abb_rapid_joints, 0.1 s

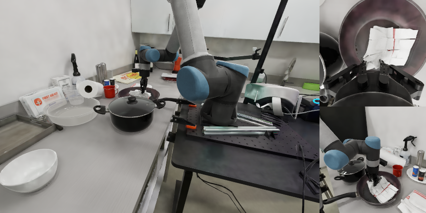R joints -229 -56 110 -138 -86 -56, 464 -308 87, -2 14 -99, 11 -98 -14, 36. Camera 140 558 444, 20 -87 -46, -97 -25 6
MoveAbsJ [-229.4,-55.8,110.5,-137.9,-85.7,-56.0], vmax, fine, tool0;
g_MoveTo 35.8;

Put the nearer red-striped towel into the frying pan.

MoveAbsJ [-229.7,-55.6,109.9,-138.0,-85.8,-56.2], vmax, fine, tool0;
g_MoveTo 0.0;
